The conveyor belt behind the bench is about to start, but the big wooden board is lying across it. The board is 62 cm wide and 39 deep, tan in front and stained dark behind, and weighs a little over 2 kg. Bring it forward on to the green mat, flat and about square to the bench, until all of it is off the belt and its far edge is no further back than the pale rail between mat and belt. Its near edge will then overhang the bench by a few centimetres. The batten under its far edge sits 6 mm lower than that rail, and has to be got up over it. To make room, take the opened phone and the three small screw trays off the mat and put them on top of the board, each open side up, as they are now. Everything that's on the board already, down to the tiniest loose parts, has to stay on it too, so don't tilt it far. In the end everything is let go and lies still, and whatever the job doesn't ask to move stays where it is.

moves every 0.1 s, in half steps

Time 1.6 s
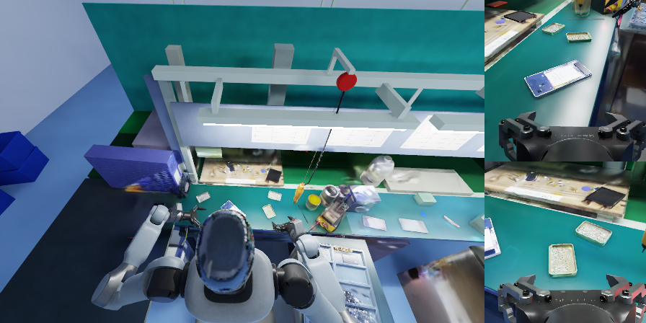C549 R558778377476564573595500532103e600733235 L452783381577561519523501403104e371737279

R477518534496496498500e559486566 L548516535498536502500
R479520534496494498500 L550512537500538500500
R481524534496494498500 L550514537500538500500e528498622
R483526534496496498500e535496565 L548514539500536502500e531488624
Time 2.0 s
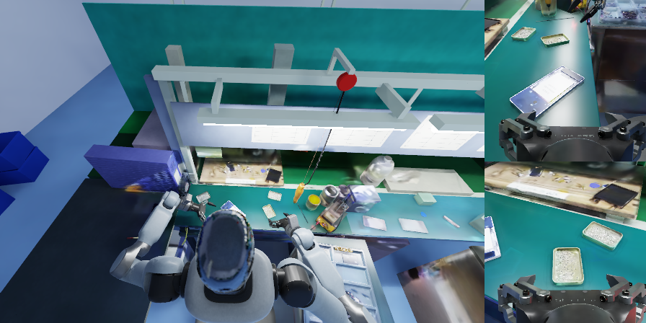C549 R553782384473567570594501535103e608732247 L463785387579562497495502400104e377740303

R487526531496496498500e534490561 L546514538498536504500
R489526529498496498500 L550514535498538502500
R492524525498498498500 L550514537498538500500
R494520521498498498500e523486544 L544516536498534502500e536432621
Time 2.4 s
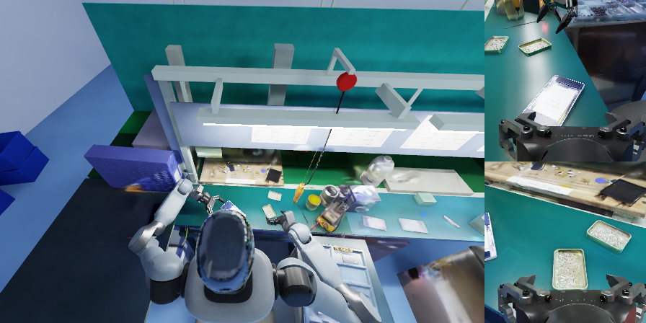C549 R551787389472568568593501537103e612732256 L475787393575561475467501406104e387736327

R495512513e532470539 L521512526500520504500
R501508508 L514512523500516504500
R499508506 L520512516498520502500
R499508506498498498500e521476526 L524508518500520502500e536438573
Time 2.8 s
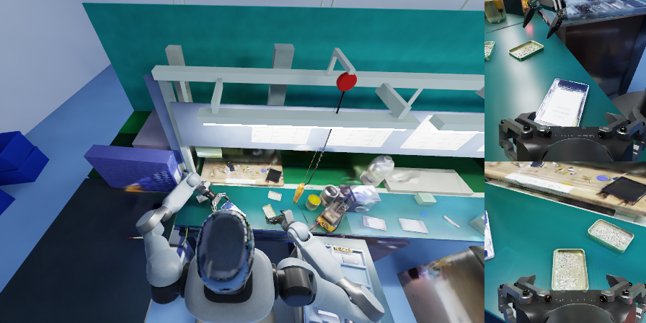C549 R550789390472569567593500538103e615728261 L480789396570562464453501411104e393726342

R499506506e527466531 L512508519500514504500
R503502506 L503510514500508504500
R500504502 L507506507500506500500
Re520470520 L505506506498508500500e521466530
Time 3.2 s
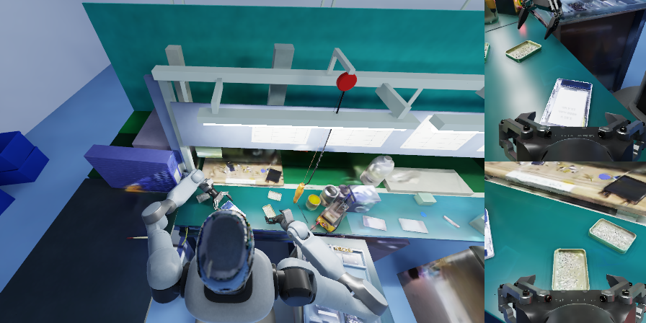C549 R550789391472569566592500539103e619724265 L483790398567562459448501415104e398719349

R500502504e525460526 L509504507498508502500e526462534
R504502504 L505506512500506504500
L505506510500506502500
R500502502e512478517 L507506505500508502500
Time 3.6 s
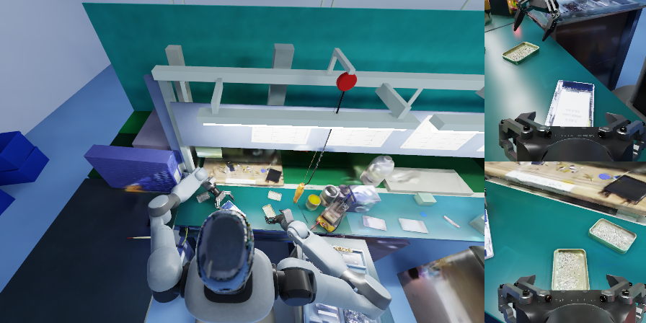C549 R550790391472569566592500539103e621720268 L485790400564562455443500418104e403714355

Re516472520 L501504506502506502500
L496502504
L496502502e505490506
Le505490506
